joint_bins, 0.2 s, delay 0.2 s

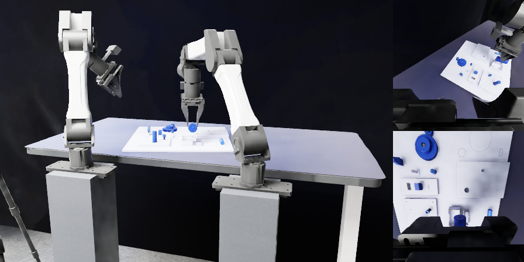R joints 36 129 119 -72 2 19, 343 8 82, 13 5 -99, 29 -96 -1, 28. L joints 26 103 93 -61 47 63, 388 334 171, 53 -55 -65, -71 -70 2, 73. Camera -881 -338 343, 94 25 -22, 26 -97 0

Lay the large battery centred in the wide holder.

130 130 128 129 128 130 0 128 128 128 128 128 128 255
